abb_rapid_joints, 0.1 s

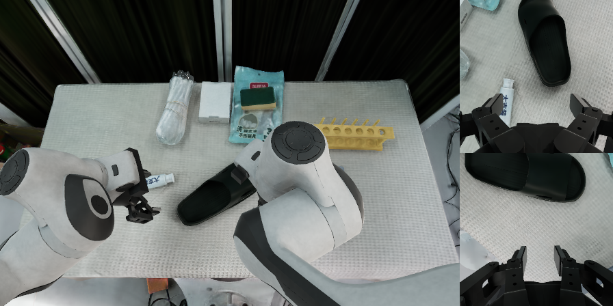R joints 37 -15 -12 -154 -6 139 -64, 358 -80 174, 0 -1 -100, 76 -65 1, 36. L joints -16 -18 14 -166 -41 154 57, 376 199 150, 18 -36 -91, -92 -39 -3, 85. Camera 186 6 855, 40 1 -92, 5 -100 0
T_ROB_R: MoveAbsJ [37.4,-14.7,-11.8,-154.4,-6.0,139.5,-64.1], vmax, fine, tool0;
T_ROB_R: g_MoveTo 35.8;
T_ROB_L: MoveAbsJ [-16.0,-17.8,14.3,-165.7,-41.0,154.5,56.7], vmax, fine, tool0;
T_ROB_L: g_MoveTo 84.9;

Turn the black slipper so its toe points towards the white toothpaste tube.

T_ROB_R: MoveAbsJ [42.7,-7.2,-13.5,-151.2,-3.5,143.7,-87.1], vmax, fine, tool0;
T_ROB_R: g_MoveTo 36.2;
T_ROB_L: MoveAbsJ [-27.1,-12.6,21.1,-166.2,-67.5,160.4,75.3], vmax, fine, tool0;
